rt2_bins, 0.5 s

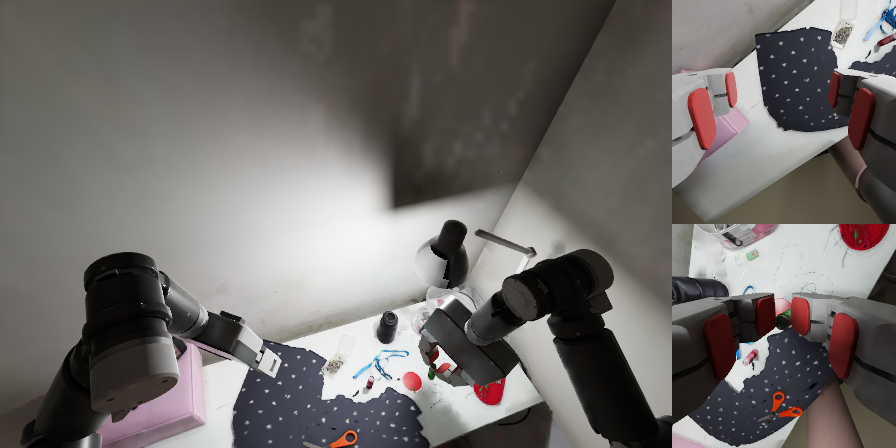R 359 -247 139, 16 0 -99, -80 -59 -13, 18. L 339 171 238, 20 -6 -98, -37 -93 -1, 104. Base. Camera 77 -1 905, 69 -2 -72, -1 -100 1

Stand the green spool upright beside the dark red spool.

0 119 144 133 131 137 78 210 128 128 128 128 128 128 3 128 128 128
